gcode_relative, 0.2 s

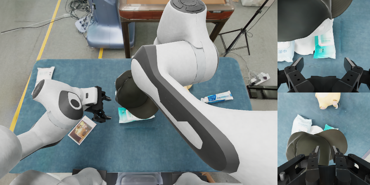R 409 -54 339, 0 11 -99, -83 -55 -6, 27. L 343 154 160, 8 -52 -85, -99 -13 -2, 85. Camera 130 -7 862, 40 3 -92, 4 -100 -1

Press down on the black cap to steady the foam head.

T1 G91 G1 X11.9 Y28.9 Z4.8 A1.1 B-0.6 C4.8 S18.0
T2 G91 G1 X-0.3 Y-9.1 Z-16.5 A-4.5 B-0.5 C0.8 S84.9
